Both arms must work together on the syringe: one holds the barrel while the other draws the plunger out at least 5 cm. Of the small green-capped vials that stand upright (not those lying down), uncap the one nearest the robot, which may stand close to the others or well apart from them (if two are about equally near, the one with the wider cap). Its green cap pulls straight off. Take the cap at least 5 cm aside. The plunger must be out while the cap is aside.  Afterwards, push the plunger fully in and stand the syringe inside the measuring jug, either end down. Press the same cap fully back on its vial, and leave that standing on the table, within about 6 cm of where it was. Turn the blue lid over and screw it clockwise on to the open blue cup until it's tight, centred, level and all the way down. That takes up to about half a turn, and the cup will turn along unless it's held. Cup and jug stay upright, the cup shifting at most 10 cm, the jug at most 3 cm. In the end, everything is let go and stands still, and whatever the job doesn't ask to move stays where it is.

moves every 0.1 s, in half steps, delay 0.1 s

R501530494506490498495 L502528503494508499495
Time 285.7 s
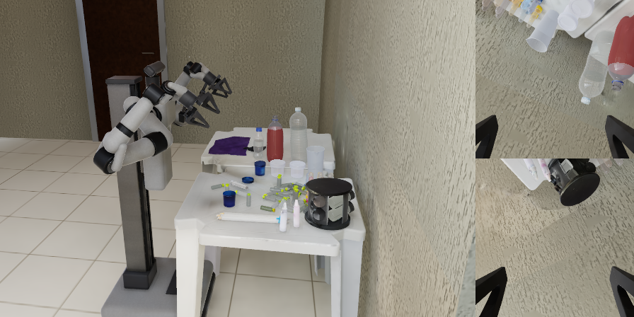C520 R480600631578562492539461583087e385631603 L492602755577564493478538590089e406631802

R502560489512482497495 L503558508486518497495
R500552486509490499490 L502554513488512501490
R500552490509490499490e490548524 L505548511491512501490e486544480
R504560492511482498490e494554526 L514550503491518497490e495544482
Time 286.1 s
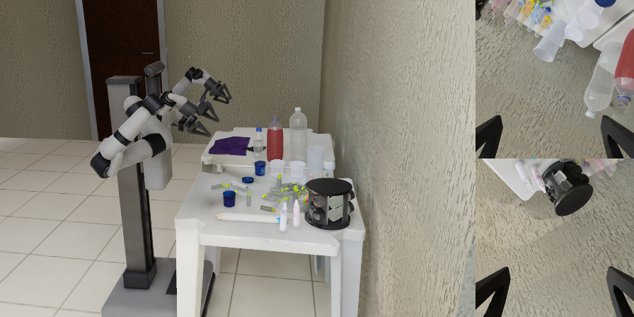C520 R480610629579561504530456585077e381637607 L493611756576562480488544589076e402637799

R505572487514480495490 L517562508488520496490
R502542492509488496490 L507536507492514498490
R505548494510490500490 L516536506494514502490
R509558499512486499490 L525540505493520500490
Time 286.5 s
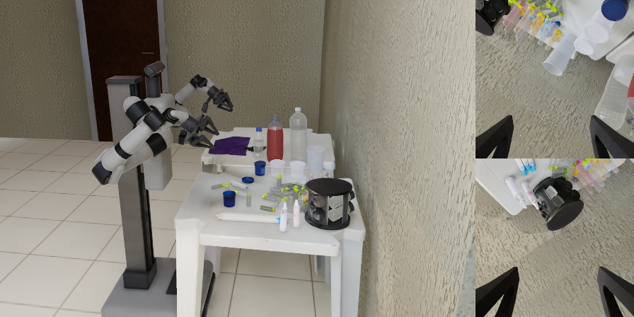C520 R482621628579559518519449584063e381645611 L496621756573560467499549587060e402642797

R512574497513484501490 L532552507492524503490
R506546498509490499490 L521528505494516499490
R509546503507490500490 L527522504497514499490
R517554508510488500490 L536526500498520501490
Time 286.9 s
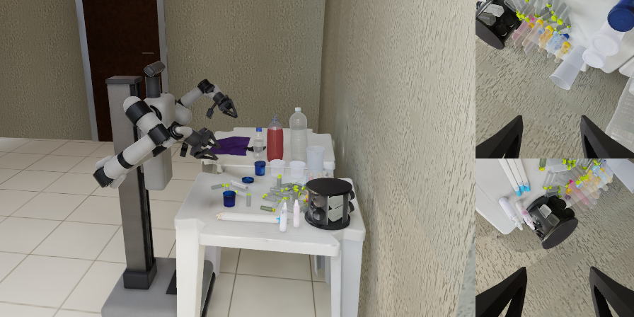C520 R484633628576558529512443581049e381650613 L501629757567560456510552585043e406643798

R521572510512486504490e523536513 L544538504499524506494
R513540508508490502492e520526511 L529516500498518501500
R517536510507494503500 L530512499501516502500
R524546517508494504500 L538516498502518503500
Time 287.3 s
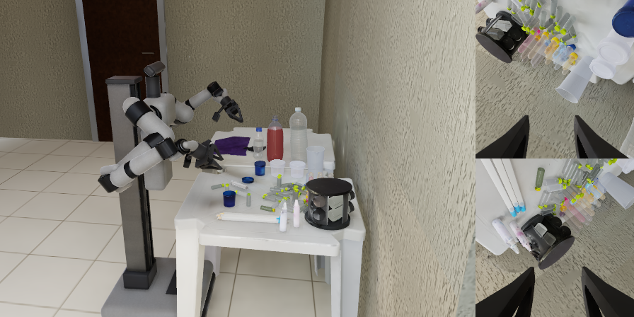C520 R487644630571558539507438578039e384654615 L508635758558561447519553582037e415641801

R527564522510492508500 L547524502505520507500
R517536515507494503500 L532506500504514502500
R522532521505496507500 L530502499504512502500
R529540529504498509500 L534506496505514504500
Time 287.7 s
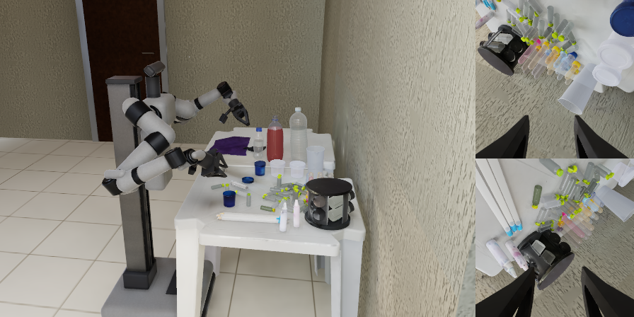C520 R491655635566559546506435575039e388657615 L515640758550565442526552581037e425636803

R535554537505498514500 L540514499506516505500e546444517
R524530520503500508500 L528498498506512501500e526448516
R524526527501500509500 L527500501507508503500
R530532537499502513500 L528506495506508505500
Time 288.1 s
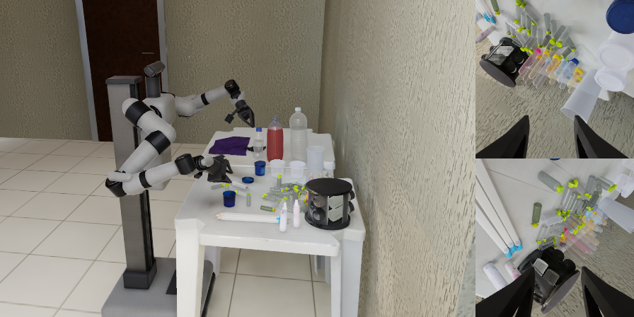C520 R497663641561562549512432573039e392657613 L521643758541569441531550581037e432628805

R535542551500502517500 L536508500509510506500
R525524529500502510500 L528492498506506501500e522434511
R523520533497504509500 L523490499506504501500e515424511
R528526544496506515500 L521500498508506504500
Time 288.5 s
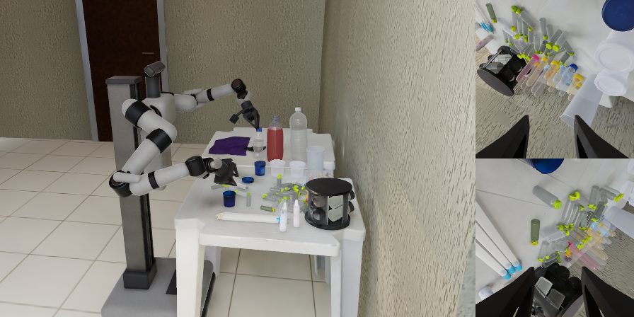C520 R502670649555568548520433572039e397655610 L527643757537573442534548581037e438617806

R526528555495504518500 L519510499509506506500
R528520549491506516500e545504498 L527494501511506502500
R528518556491508516500e551512507 L529486497511506502500
R524510546495506511500 L527482496509504499500
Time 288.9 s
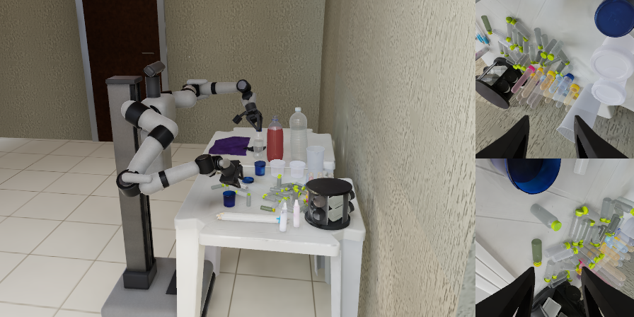C520 R506677661546578543531440574039e404655609 L529649758528580447532545583037e443606806

R523506545493508512500 L533474485509504499500
R524512554491510516500 L527496486514504507500
R518508551495508513500 L523502484513504508500
R522502546492508513500 L518494480516502506500e536470475
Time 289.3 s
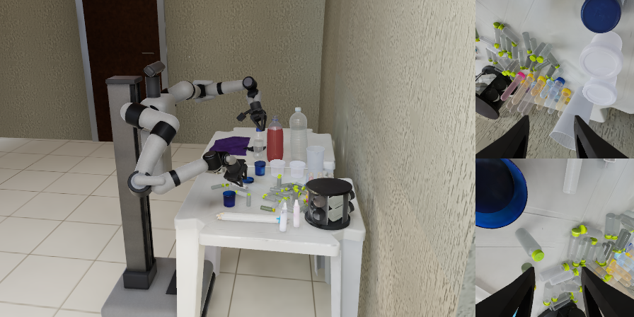C520 R508680673539584539539447575039e414657612 L534648757523585453532539586037e450605801

R520508554487510516500e557516534 L514494485522498507500e532448473
R516508562491508516500e556512532 L514492485520498508500
R517504556490510514500 L510482483518496505500
R513508561488512518500 L498490479520494508500
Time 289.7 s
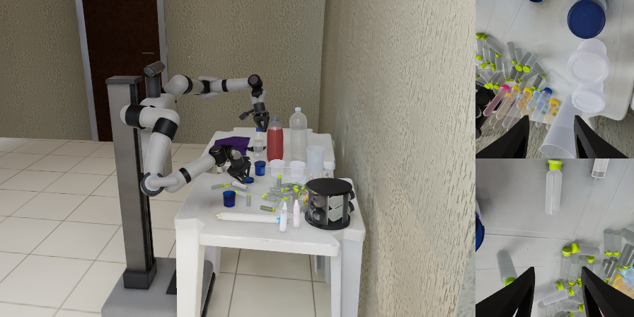C520 R511683683531591528550459576039e424659617 L535649757518593468527526593037e456598796

R507506570488510518500e567494534 L492496481520494508500
R507504568487510516500e571482529 L495490486519490504500
R506504562484510516500 L490488485519488504500e498442475
R503506568485510517500 L484494484519488506500
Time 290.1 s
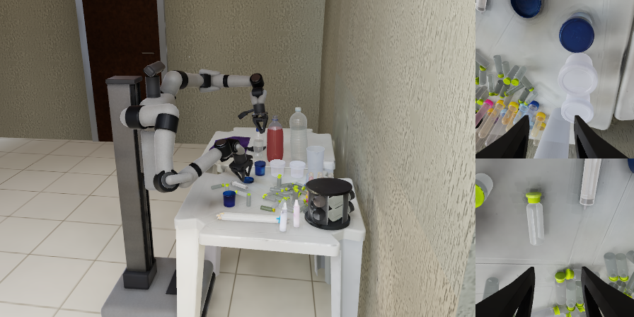C520 R510687696519597517560475576039e436657624 L531651756512598484519514597037e457589792

R501498550492504510500e559462513 L495488486511494502500
R503496539490504507500e562448506 L496488483510494500500
R500502536488508511500 L486498490512492504500
R489510548487506513500 L479502487512492504500
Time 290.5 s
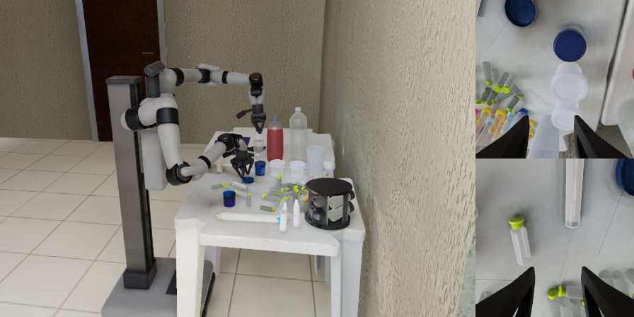C520 R509688706511599509564486575039e447650628 L528651755510599494513504599037e456583790

R493498543492504510500e556452525 L488496486510492500500
R501492523496502505500e540456509 L495494489506496501500
R502494518497502502500 L499496491
R499500520495504503500 L500498490
